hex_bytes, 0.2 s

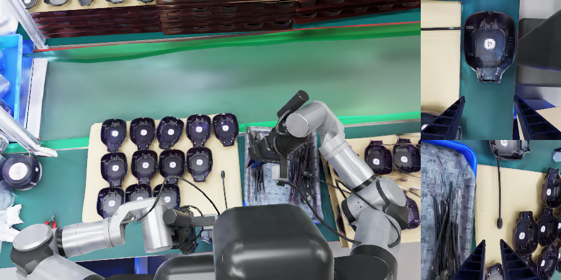R 123 1097 321, -44 85 -29, -88 -47 -6, 21. L -49 1133 123, 35 94 3, 12 -1 -99, 67. Camera 1223, 0 94 35, 100 0 0

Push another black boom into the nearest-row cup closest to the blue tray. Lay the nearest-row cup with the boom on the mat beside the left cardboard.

done
